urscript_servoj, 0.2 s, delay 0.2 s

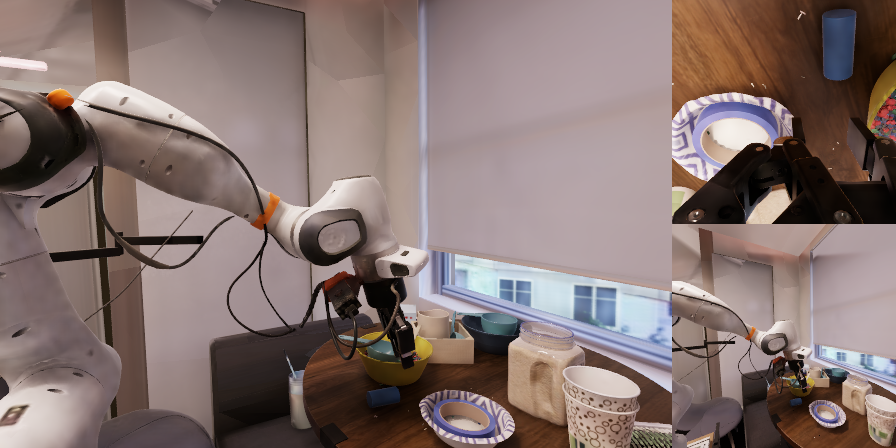R joints -8 -16 4 -137 0 137 15, 521 -33 107, 28 -2 -96, 29 96 6, 37. Camera 132 -539 392, 45 89 -6, 89 -45 -1
servoj([-0.1387, -0.2869, 0.0775, -2.3852, -0.0016, 2.3861, 0.2574])
rq_move(146)

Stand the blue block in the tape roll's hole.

servoj([-0.0998, -0.5714, 0.1343, -2.8496, -0.0273, 2.8583, 0.2446])
rq_move(116)
